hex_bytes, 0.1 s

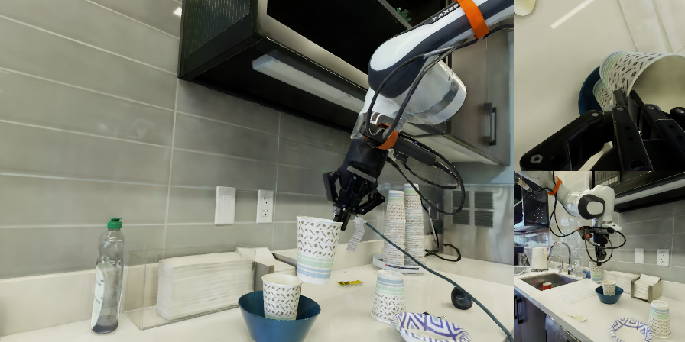R 165 42 585, -34 94 -4, -93 -34 -14, 5. Camera 294, -1 -8 100, 100 -6 0

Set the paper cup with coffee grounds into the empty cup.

78085D81A800800800FF4
